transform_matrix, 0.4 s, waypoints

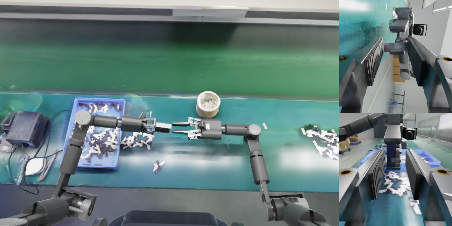R 487 -18 139, 0 100 0, 100 0 1, 25. L 483 18 141, -1 -98 -17, 0 -17 98, 32. Camera 20 2 1193, 45 1 -89, 3 -100 1
right matrix: -0.007 1.000 0.002 0.487 0.001 -0.002 1.000 -0.018 1.000 0.007 -0.001 0.139; gripper: 0.025
left matrix: 1.000 0.001 -0.007 0.483 -0.006 -0.173 -0.985 0.018 -0.002 0.985 -0.173 0.141; gripper: 0.032

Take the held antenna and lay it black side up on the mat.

right matrix: -0.005 1.000 0.004 0.482 0.001 -0.004 1.000 -0.005 1.000 0.005 -0.001 0.141; gripper: 0.024
left matrix: 1.000 -0.008 -0.003 0.483 -0.005 -0.183 -0.983 0.018 0.007 0.983 -0.183 0.141; gripper: 0.000
